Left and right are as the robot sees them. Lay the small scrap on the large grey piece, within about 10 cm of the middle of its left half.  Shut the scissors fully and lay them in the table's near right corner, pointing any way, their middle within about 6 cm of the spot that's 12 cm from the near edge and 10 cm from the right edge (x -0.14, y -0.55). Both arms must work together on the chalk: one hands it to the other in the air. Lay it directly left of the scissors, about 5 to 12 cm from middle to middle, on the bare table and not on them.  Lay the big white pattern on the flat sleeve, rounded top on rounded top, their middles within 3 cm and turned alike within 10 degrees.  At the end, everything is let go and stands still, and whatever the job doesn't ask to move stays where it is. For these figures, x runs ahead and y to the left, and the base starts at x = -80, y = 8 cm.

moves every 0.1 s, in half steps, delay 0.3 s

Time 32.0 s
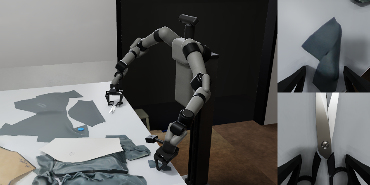C520 R461703734498596474400499505068e507618808 L526703558476596516556500583060e578628628

R500500500500500500460 L501502503500500500460
R500498500500500500460 L499502502500500500460
R497498501500500500460 L500502500500500500460
R495500502500500500467 L501504503501500498473
R497500501500500500474 L507514509503500497485
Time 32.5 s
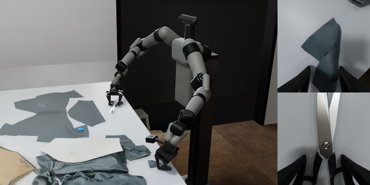C520 R462703733498596474400500505043e507618808 L526702558475595517556500583036e578628628

R499498502500500500474 L509516510503502497488
R499498502500500500474 L509516510502500496489
L508514507502500496489
L512514507
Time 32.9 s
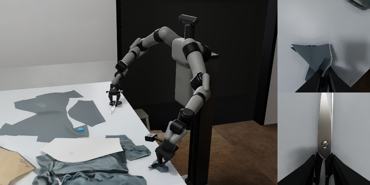C520 R461703733498596473400499505027e507618808 L525701557474595515556502583011e578627628

L509514506
L510512508
L510512508
L510512508
